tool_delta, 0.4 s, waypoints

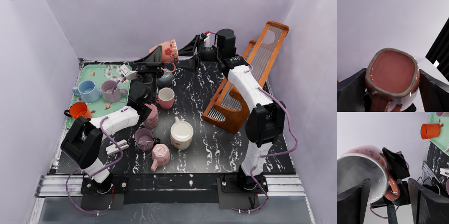R 38 605 602, -95 17 27, 16 99 -5, 58. L -42 573 597, 1 -36 93, -9 -93 -35, 73. Camera 953, -1 86 50, 100 1 0

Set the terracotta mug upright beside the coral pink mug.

R498492514500502497500 L499498500501500501459
